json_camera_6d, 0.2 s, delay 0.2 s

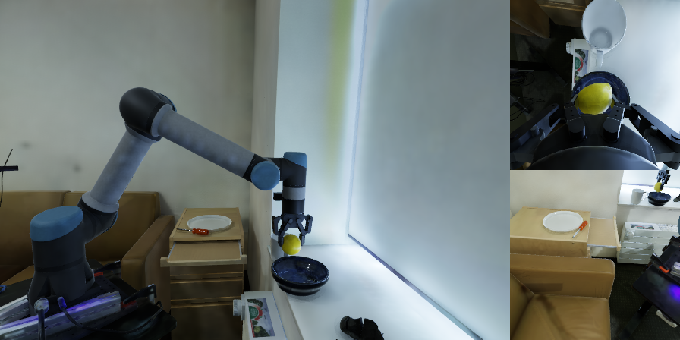R 123 244 848, -3 99 13, 97 0 23, 61. Camera 527, 1 -99 -13
{"arm": {"position": [0.123, 0.244, 0.848], "rotation": [-0.228, -0.132, 0.965, 0.973, -0.002, 0.229], "gripper": 0.061}}

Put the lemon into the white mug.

{"arm": {"position": [0.125, 0.235, 0.847], "rotation": [-0.229, -0.129, 0.965, 0.973, -0.015, 0.229], "gripper": 0.035}}
